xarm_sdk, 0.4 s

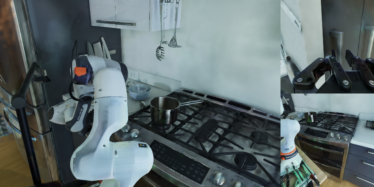R 633 -118 -69, 28 -75 -60, -16 58 -80, 30. Camera -466 156 645, 80 -44 -41, -48 -88 0
arm.set_servo_cartesian([633.2, -117.9, -68.7, -126.7, 2.3, -161.2])
arm.set_gripper_position(284)

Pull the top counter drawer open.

arm.set_servo_cartesian([647.8, -124.0, -80.1, -125.0, -0.1, -159.5])
arm.set_gripper_position(0)
